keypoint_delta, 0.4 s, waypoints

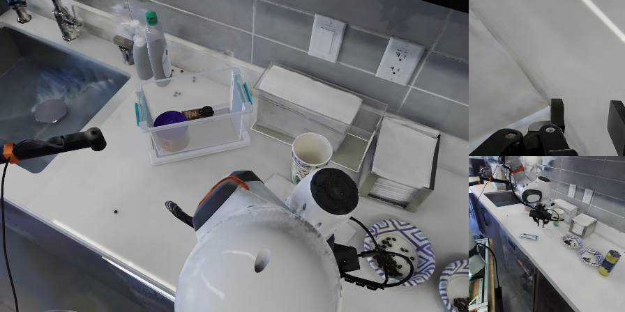R 101 785 325, -9 97 21, -97 -4 -23, 34. Camera 851, 0 83 56, 100 0 0

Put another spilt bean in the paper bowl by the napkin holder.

R339508503496494518506498514
